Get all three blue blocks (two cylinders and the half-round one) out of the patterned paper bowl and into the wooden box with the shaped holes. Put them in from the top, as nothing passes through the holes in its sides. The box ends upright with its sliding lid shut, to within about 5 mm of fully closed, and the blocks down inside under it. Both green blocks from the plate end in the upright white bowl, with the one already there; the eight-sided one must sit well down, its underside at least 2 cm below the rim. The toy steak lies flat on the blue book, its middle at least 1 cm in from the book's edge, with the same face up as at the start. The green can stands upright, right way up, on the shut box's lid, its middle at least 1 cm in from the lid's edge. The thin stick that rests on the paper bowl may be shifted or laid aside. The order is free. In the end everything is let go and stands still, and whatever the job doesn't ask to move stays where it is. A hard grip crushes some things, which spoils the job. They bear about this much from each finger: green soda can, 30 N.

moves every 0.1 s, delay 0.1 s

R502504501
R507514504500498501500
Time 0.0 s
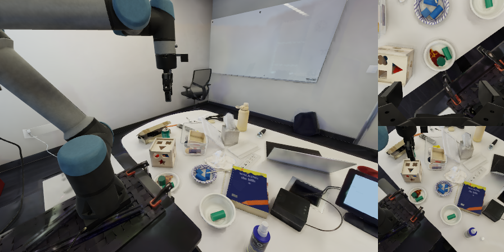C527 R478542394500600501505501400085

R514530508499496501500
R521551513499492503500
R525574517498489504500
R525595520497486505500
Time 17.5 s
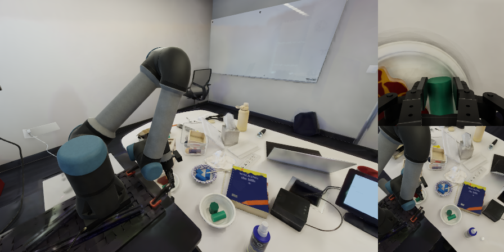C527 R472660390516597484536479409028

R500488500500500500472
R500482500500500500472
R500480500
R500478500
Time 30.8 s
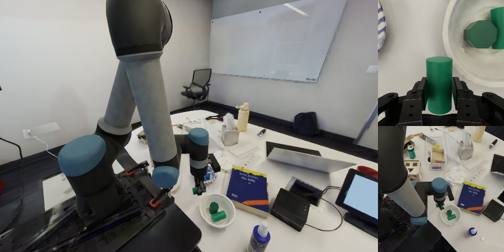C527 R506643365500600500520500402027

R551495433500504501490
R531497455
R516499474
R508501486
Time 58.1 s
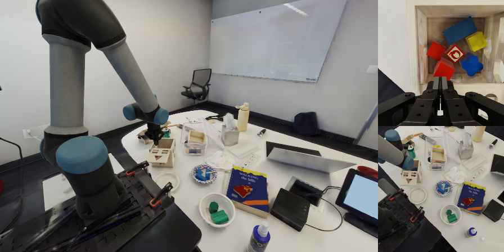C527 R445627440500600500600500491001

R501476501500500500540
R501475500500500500536
R501475500500500500521
R501475500500500500518
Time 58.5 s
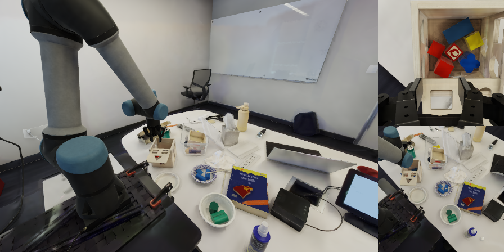C527 R445620440500600500600500491043

R501481501500500500514
R501487501500500500505
R501492501
R501496501
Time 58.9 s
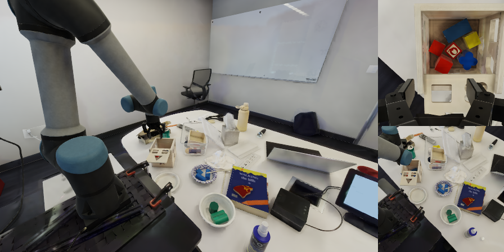C527 R445616440500600500600500491059

R501497501
R501499501
hold
hold
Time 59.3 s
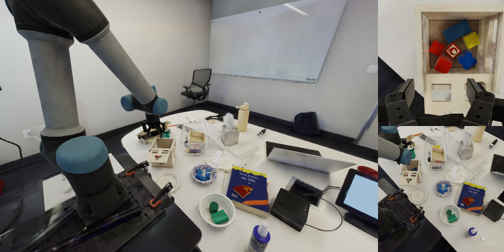C527 R446615440500600500600500491059

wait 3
R509504500
R534512501501502500500
R570524500502504500500
R611539494503506499500
R598535493503505499500
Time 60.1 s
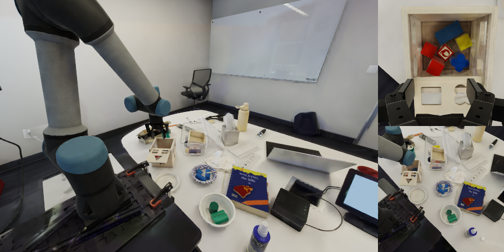C527 R453617440500600501599500490059

R623546480503506499500
R593536481503504499500
R614546465503505498500
R627555447503506497500
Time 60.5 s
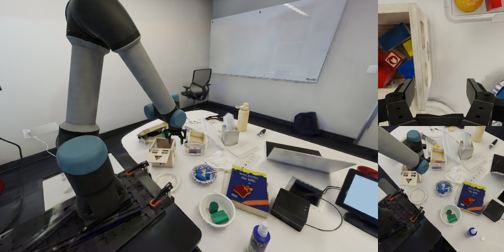C527 R479626437501600503599499486059

R604546453503505498500
R606551440502505497500
R594549436502505497500
R577542442502504498500
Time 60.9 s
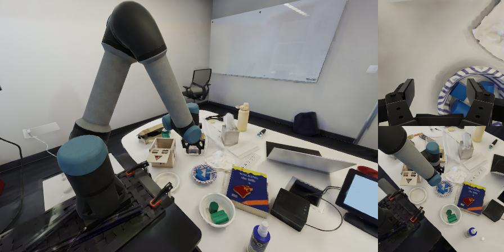C527 R506638425504600506598497481059

R554531456501503498500
R532520472
R516511485
R507506493
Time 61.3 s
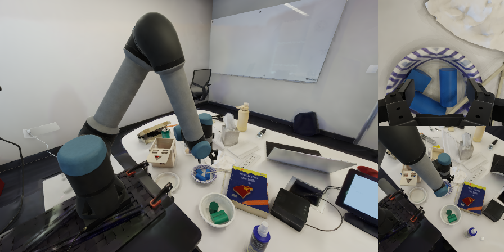C527 R521646414506600507598495479059

R503504497
R501502498
hold
hold
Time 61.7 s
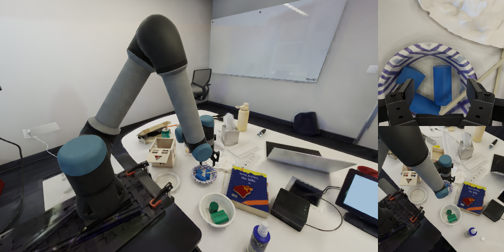C527 R523647412506600507597495478059

hold
R498499501
R498499501
R499499501
R499499501
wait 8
R501506500498501503473
R502512500495502505473
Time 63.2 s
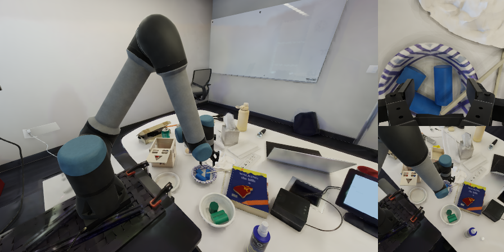C527 R522647412506600507597495478059

R503518501493502507473
R503517500493502506490
R502520500495501504482
R501522499496501503500
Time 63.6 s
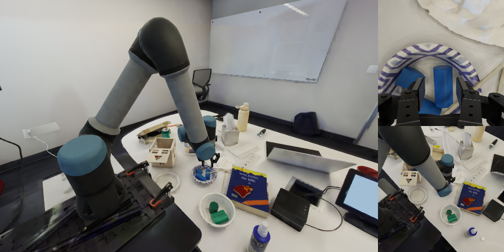C527 R523649412502600503597498477036

R501524499
R500521499
R500516493
R500512487
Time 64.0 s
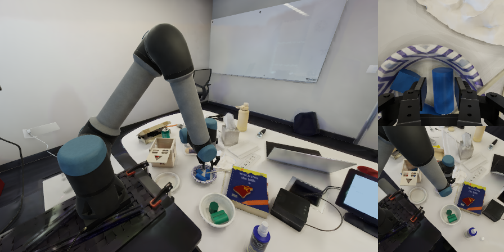C527 R523654412500600500597500476033

R500508481
R500506483
R499510483
R499514484
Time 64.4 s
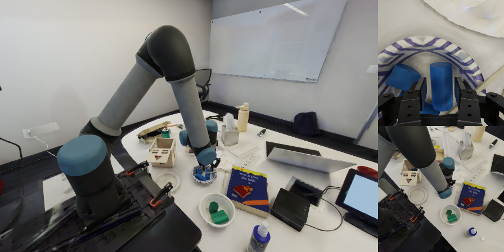C527 R523656410500600500597500476033

R499515486
R499515489
R499514492
R500511495
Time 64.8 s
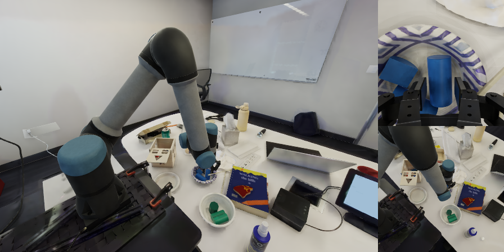C527 R523658407500600500597500476033

R500509496
R500507497500500500467
R500505497500500500467
R500504498500500500467
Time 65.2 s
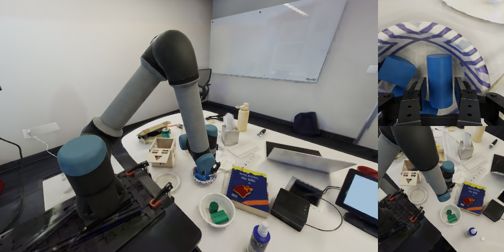C527 R523660406500600500597500476033

R500504498
R500498498500500500473
R500491498500500500473
R499485498500500500473
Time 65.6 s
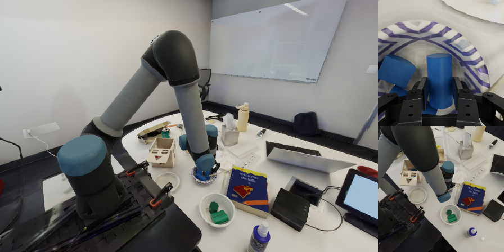C527 R523660406500600500597500477027

R500483499
R500480499
R500478499
R500476499
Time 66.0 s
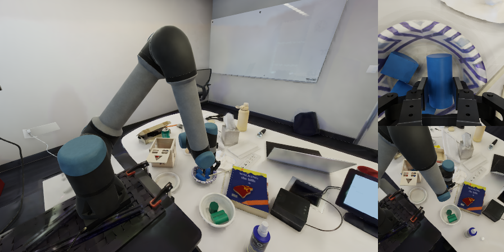C527 R523656406500600500597500477027

R501477499
R501483499
R501488499
R501493499
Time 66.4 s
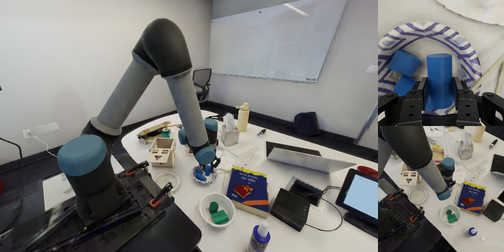C527 R523652406500600500597500477027

R501496500
R501498500
R501498500
hold
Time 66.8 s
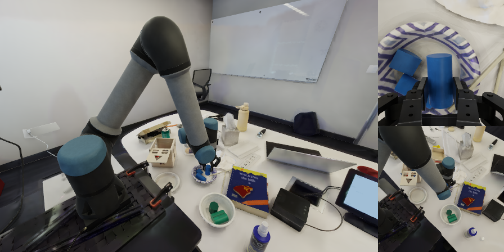C527 R523650406500600500597500477027

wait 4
R495496507500498500490
R479485527500491500490
R454468554500482500490
R421450580500471500490
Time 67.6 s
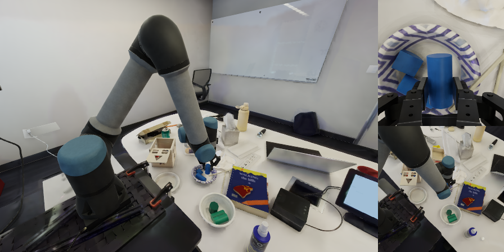C527 R522648408500600500598500479027

R428456570500474500490
R402446580500467500490
R423459558500475500490
R398450563499468501490
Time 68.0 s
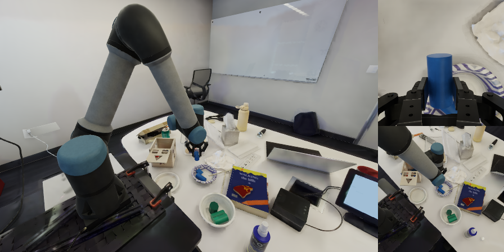C527 R505637426501600500600499501027

R419462546499476501490
R396453548499470501490
R383450543500467500490
R403459532500473500490
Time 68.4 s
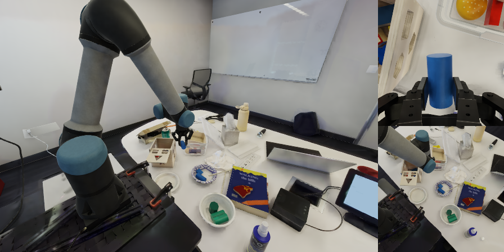C527 R484626440500600500597500524027

R403461525500474500490
R422470515500480500490
R444480509500486500490
R464488504500491500490
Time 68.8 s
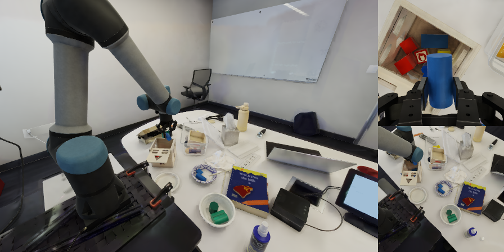C527 R461616447500600500590500544027

R479494501499495500490
R489498500499497500490
R494500500
R496501500
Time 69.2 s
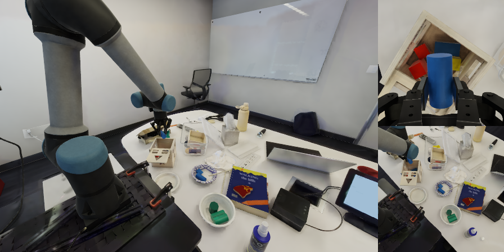C527 R455614448500600500587500549027

R498501500
hold
hold
hold
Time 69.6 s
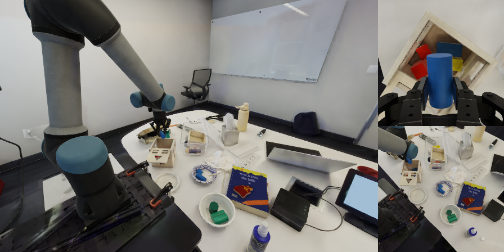C527 R454614448500600500587500550027

hold
R501506500
R501512499
R501518499
R501520498
R500522498
R500524498
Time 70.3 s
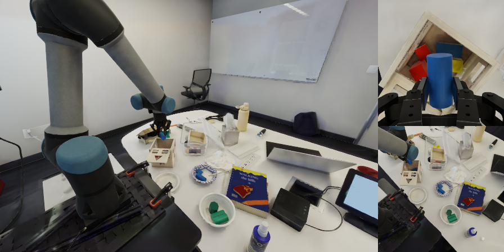C527 R454617448500600500587500550027

R500525498
R501524498
R501524498
R501524498
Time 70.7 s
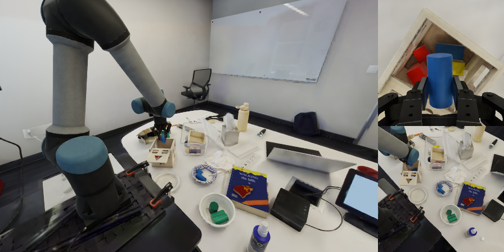C527 R454622448500600500587500550027

R500525498
R500524498
R500524498
R500525498
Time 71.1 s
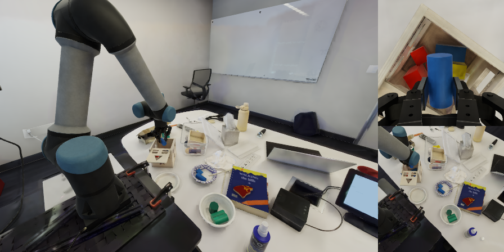C527 R454628448500600500587500550027

R500525498
R500524498
R500524498
R500524498
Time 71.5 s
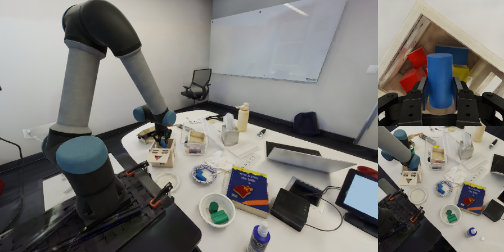C527 R454633448500600500587500550027

R500525498
R500523498
R500524498
R500524498
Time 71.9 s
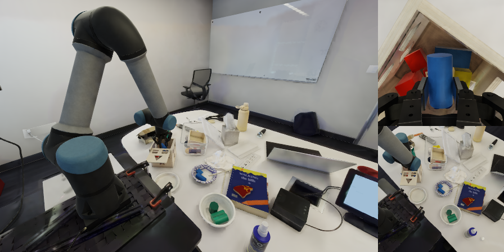C527 R454639448500600500587500550027

R500525498
R501524498
R501520498
R501516499
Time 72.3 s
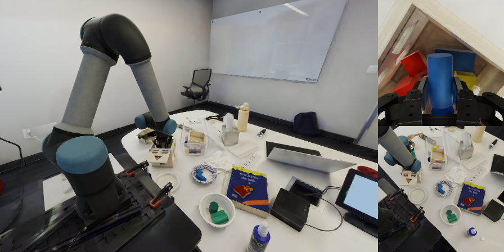C527 R454644448500600500587500550027

R501511499
R501508499
R501505499500500500514
R501503499500500500508
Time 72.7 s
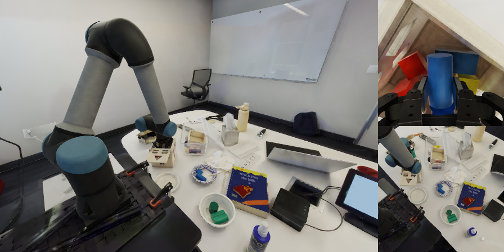C527 R454647448500600500587500550027

R501502500500500500508
R501502500500500500508
R501495500500501500508
R501489500
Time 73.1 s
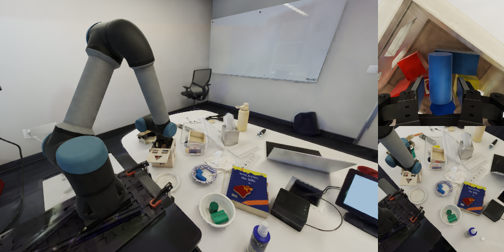C527 R454648448500600500587500550037

R501483499
R501483500
R500480500
R500478500
